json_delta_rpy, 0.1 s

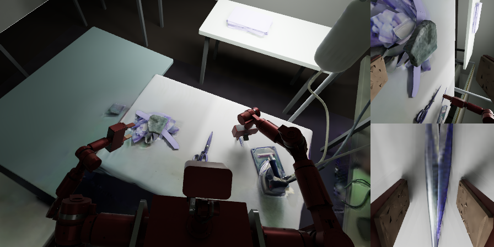R 573 -285 12, 0 0 -100, -26 96 0, 38. L 482 362 169, 70 -49 -52, 42 -30 85, 74. Camera -9 51 1142, 50 2 -87, 7 -100 2

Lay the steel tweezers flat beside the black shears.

{"right": {"grip": 0.41}}
